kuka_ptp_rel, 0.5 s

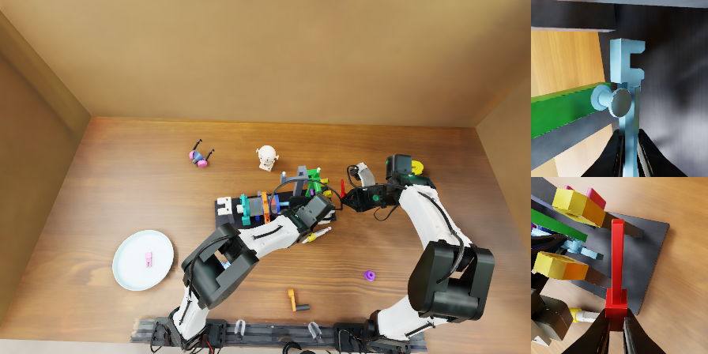R joints -8 101 72 -49 -34 -26, 369 -200 119, 24 55 -80, 43 -80 -42, 11. L joints -47 117 74 -13 -29 52, 378 -60 59, 68 -5 -73, -73 -1 -68, 11. Camera 12 40 895, 49 1 -87, 3 -100 0

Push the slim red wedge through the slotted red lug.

R: PTP_REL {A1 0.00, A2 0.00, A3 0.00, A4 0.00, A5 0.00, A6 -0.06}
R: GRIP(0.0)
L: PTP_REL {A1 -0.30, A2 1.44, A3 -0.06, A4 0.67, A5 0.24, A6 0.00}
L: GRIP(0.0)
